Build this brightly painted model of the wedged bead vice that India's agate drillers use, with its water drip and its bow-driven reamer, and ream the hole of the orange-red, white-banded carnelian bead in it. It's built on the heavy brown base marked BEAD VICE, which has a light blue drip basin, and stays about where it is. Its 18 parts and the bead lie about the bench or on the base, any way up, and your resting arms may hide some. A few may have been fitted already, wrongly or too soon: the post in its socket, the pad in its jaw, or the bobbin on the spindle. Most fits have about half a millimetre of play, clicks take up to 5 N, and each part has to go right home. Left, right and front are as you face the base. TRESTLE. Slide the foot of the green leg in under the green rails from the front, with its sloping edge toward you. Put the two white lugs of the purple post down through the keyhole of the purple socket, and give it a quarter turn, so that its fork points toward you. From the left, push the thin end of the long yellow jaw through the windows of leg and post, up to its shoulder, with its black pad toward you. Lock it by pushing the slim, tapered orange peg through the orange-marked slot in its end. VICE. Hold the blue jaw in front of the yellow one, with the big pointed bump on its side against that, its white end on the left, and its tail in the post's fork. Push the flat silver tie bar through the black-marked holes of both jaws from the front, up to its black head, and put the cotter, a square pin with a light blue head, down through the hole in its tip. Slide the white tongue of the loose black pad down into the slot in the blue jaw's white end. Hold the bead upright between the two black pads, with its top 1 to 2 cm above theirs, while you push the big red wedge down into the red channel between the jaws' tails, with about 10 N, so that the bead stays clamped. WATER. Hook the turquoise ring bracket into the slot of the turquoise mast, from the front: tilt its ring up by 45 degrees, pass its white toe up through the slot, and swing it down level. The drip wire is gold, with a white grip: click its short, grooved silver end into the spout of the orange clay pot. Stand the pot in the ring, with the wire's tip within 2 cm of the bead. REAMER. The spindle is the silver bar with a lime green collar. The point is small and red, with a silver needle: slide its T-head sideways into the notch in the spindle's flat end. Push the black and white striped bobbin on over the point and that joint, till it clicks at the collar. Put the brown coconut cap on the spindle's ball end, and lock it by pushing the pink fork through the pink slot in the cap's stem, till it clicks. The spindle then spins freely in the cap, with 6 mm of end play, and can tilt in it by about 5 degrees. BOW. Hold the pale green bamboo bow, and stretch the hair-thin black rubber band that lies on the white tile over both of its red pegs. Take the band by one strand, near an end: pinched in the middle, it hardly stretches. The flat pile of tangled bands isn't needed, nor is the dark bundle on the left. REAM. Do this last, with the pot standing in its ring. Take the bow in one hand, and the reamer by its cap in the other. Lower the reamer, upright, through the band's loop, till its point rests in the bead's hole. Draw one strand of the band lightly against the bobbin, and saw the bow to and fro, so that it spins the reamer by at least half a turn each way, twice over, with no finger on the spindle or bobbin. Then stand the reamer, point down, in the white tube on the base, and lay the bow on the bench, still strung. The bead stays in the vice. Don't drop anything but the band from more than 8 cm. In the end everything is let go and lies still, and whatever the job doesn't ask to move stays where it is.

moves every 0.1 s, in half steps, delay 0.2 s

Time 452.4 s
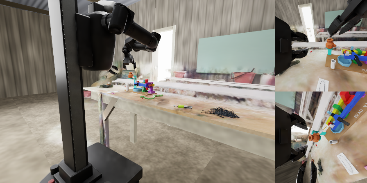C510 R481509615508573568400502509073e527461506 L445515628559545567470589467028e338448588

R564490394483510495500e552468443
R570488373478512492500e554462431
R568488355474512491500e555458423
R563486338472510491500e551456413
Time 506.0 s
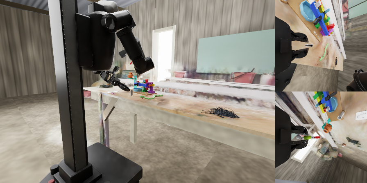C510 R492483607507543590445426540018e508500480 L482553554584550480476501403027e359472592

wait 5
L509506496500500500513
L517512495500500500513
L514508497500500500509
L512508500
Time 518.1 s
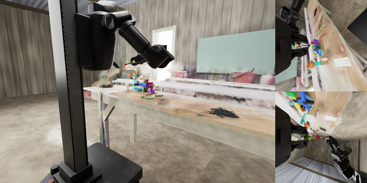C510 R484491578434523572468405500018e528489455 L456503570575565513476508597018e328442580

L503500504
L505500505500502498490
L511498504
L513498506
L515496503
L517494505
L511494504
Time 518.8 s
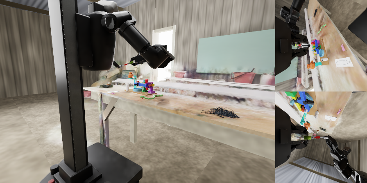C510 R484491578434523572468405500018e528489455 L458503570575565513476509597018e329441581

L509496502
L511496502
L511496504
L511496504
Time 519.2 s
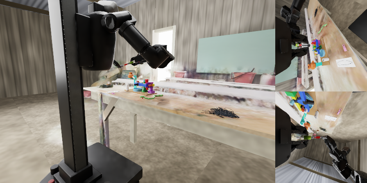C510 R484491578434523572468405500018e528489455 L460502571575565513476508597018e332441584

L511496504
L513496502
L509496502
hold
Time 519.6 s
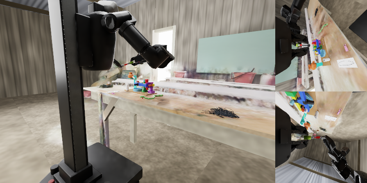C510 R484491578434523572468405500018e528489455 L463501572575565513476508597018e334440586

hold
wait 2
L500500500500500502490
L500500500499500504490
L507498503
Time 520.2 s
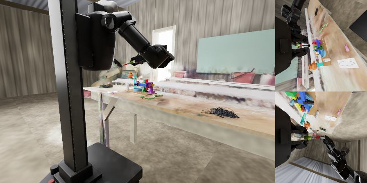C510 R484491578434523572468405500018e528489455 L463501572575565513476508597018e335440587

L513494506
L515496503
L513496502
L508496500
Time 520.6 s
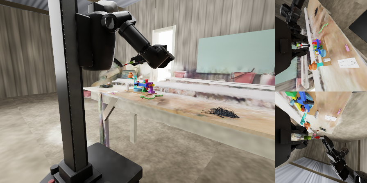C510 R484491578434523572468405500018e528489455 L465500572574566512476508597018e337439589

L511496502
L511496502
L511496502
L506498501
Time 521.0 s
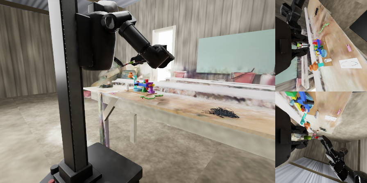C510 R484491578434523572468405500018e528489455 L467500573574566512477508597018e340438591

hold
hold
hold
L502498500
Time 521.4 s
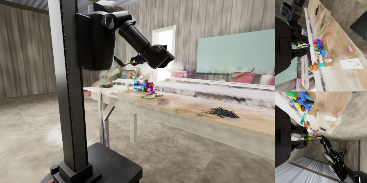C510 R484491578434523572468405500018e528489455 L468499573574566512477508597018e341438592

L504498501500502498490
L509496502
L509498504
L511498502
L511496504
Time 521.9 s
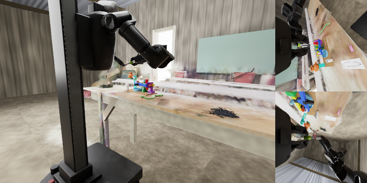C510 R484491578434523572468405500018e528489455 L469499573575565512477509597018e342438592

L509496502
L509496502
L509496502
L507496503
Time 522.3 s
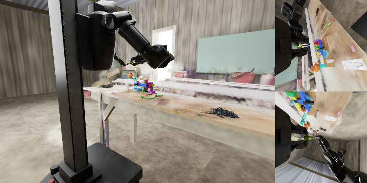C510 R484492578434523572467405501018e528489455 L471498574575565511478509597018e344437594

L502498502
hold
hold
hold
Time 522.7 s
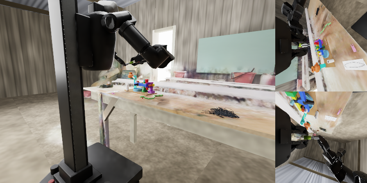C510 R484492578434523572467405501018e528489455 L472498574575565511478509597018e345437595

L509496502
L517494505
L521492506
L517494505
L515494505
L509498502
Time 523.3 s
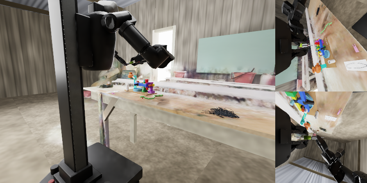C510 R484492578434523572467405501018e528489455 L475497575575566511478509597018e348436596

L507496503
L511494502
L513494504
R495500497 L515492503
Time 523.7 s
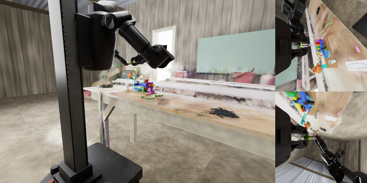C510 R484492579435523572467405501018e528489455 L476497575574566511477509597018e350435597

R491498498 L513492502
R489498496 L509492502
R487498494 L506492501
R487498494 L506492501
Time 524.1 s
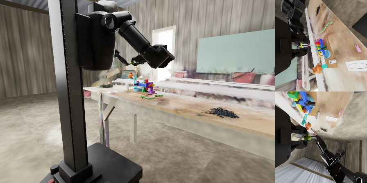C510 R486492579436524573467406501018e528489455 L478497576574566512477509597018e352435598

R487498494 L506490501
R487498494 L506490501
R487498494 L506492501
R487498494 L506492501
R487498494 L506492501
R487498494 L506492501
R487498496 L506492501
R487498494 L506492501
R487498494 L506492501
R487498494 L504494501
R487498494 L502498500
R487500494
R487500494
R487500494
R487500494
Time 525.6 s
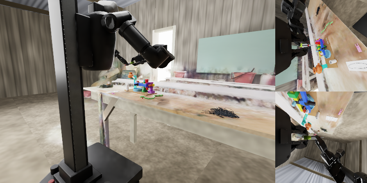C510 R486492579436523573467406501018e528489455 L478497576574566512477508597018e352435598

R489500494
R489498496
R487498496
R487500496
R489500494
R489500494
R487500496
R489498496
R489498494
R489500494 L502498502500500498517
R489500496 L502498502500500498517
R491500498 L500498500500498500514
L498502498498500502506
hold
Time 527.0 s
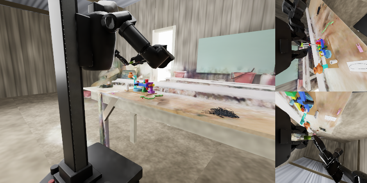C510 R484491578434523571468405500018e528489455 L478496576575565512477508597031e352435598

hold
hold
hold
hold
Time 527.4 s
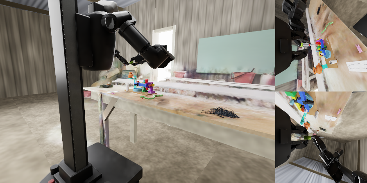C510 R484491578434523572468405500018e528489455 L478496576575566511477509597034e351435597

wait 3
L484486499
L467470496
L460460495
L460460495
L479474498
L496488499
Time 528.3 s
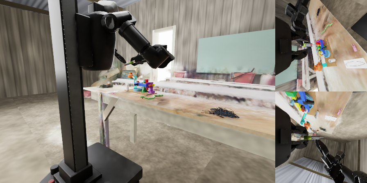C510 R484491578434523572468405500018e528489456 L471491575574566511477509597034e345434594

hold
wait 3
L506498511497514496500
L511496524495528495500
L512494544495528497500
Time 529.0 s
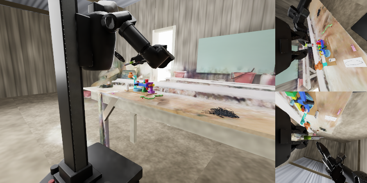C510 R484491578434523572468405500018e528489456 L470489574575566509480510598034e342434592

L514494542495528497500
L516496540495530497500
L513498536495530497500
L513498536495530497500
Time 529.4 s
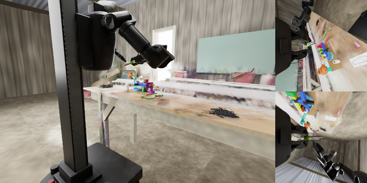C510 R484491578434523572468405500018e528489456 L473488579577563488504514599034e341434592

L514500534494530499500
L514500532494528499500
L513500528495524497500
L508504523496518499500
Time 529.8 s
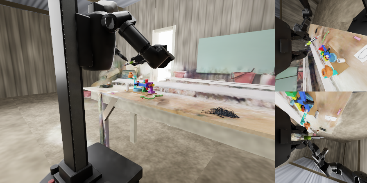C510 R484491578434523572468405500018e528489456 L475486586573560468528517595034e347433595

L504506511496510501500
L504504509498508500500
L503504507498510500500
L506504511498512498500
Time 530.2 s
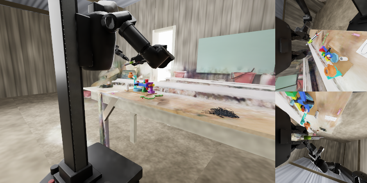C510 R484491578434523572468405500018e528489456 L477486589569558458539519590034e352432598

L506504511498512498500
L504506511498510500500
L504504509498510500500
L501504506
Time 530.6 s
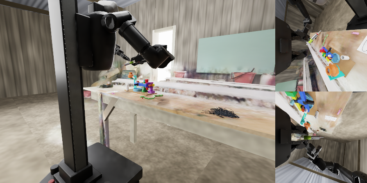C510 R484491578434523572468405500018e528489456 L478485591566557451547520586034e355432599

L500506502
L500506498
L500504498
L500504500
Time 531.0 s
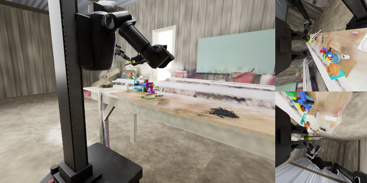C510 R484491578434523572468405500018e528489456 L478486592565557449549520585034e357432600

L500504500
L498504500
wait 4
R496508509502502489490
R491514518504504477490
R485512519505502475490
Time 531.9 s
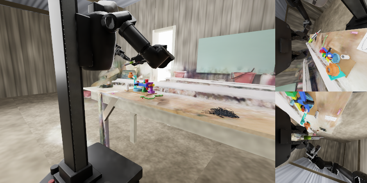C510 R484492579435524572466406501018e528489456 L478486592564557449550520584034e358432600

R485512519503502475490
R485514519503504475490
R485512519506502477490
R485514517504502477490
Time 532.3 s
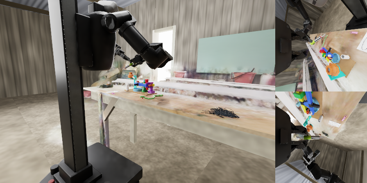C510 R483496583443534575449414500018e527490458 L478486592564557449550520584034e358432600

R485514519503504475490
R483512519505504475490
R483512519504502477490
R483514519504502477490
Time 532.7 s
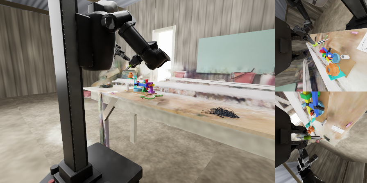C510 R481500587453542578434425500018e525492461 L478486592564557449550520584034e358432600

R486514521503502475490
R483514519503502475490
R483512519505504475490
R483514517504502477490
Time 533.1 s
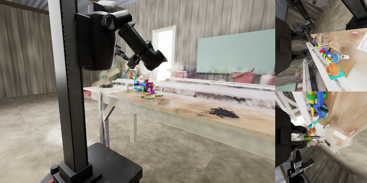C510 R479503592463548580421439500018e523493465 L478486592564557449550520584034e358432600

R481514518504502477490
R486514521503504475490
R481514520503502475490
R483514519503502475490
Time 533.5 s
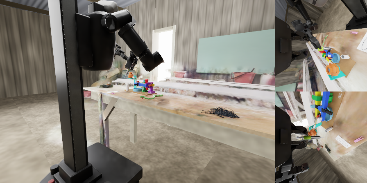C510 R478507596476551582411454502018e521495470 L478486592564557449550520584034e358432600

R483516517503502475490
R483514517504502477490
R486508511502500487490
R487508508502500487490
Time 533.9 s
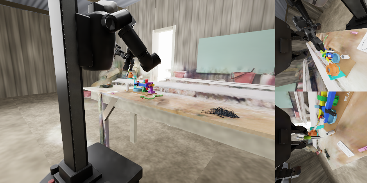C510 R476510601488552584404472504018e518496475 L478486592564557449550520584034e358432600

R494512513501502484490
R488514512501502484490
R492512512501502484490
R489510508502500487490
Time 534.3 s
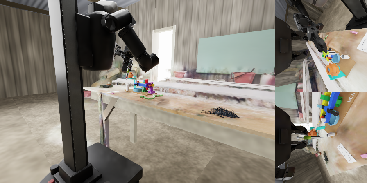C510 R474512603495552585402482505018e516496478 L478486592564557449550520584034e358432600

R493510505500500492490
R494512503501500494490
R497510505
R494510503499500496490
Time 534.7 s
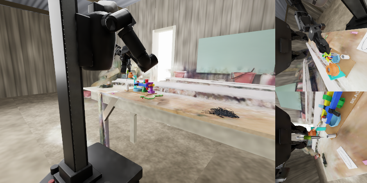C510 R473514605500551586401491506018e514497481 L478486592564557449550520584034e358432600

R496510503
R494510503501500496490e507494505
R496510503e509492504
R498512500499500496490
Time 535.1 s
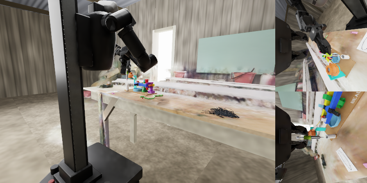C510 R473515606502551586400493507018e513497482 L478486592564557449550520584034e358432600

R500510502499500496490
R498508502501500496490
R496508503501500496490
R494510501
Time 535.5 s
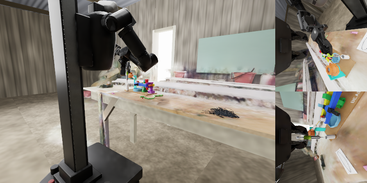C510 R473517606504551586400496507018e514496482 L478486592564557449550520584034e358432600

R496510503499500496490
R496508503
R496506501
hold
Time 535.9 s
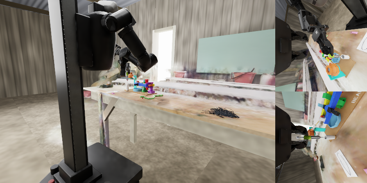C510 R472519607505550586400499507018e514496482 L478486592564557449550520584034e358432600

Re507494503
Re507494503
hold
hold
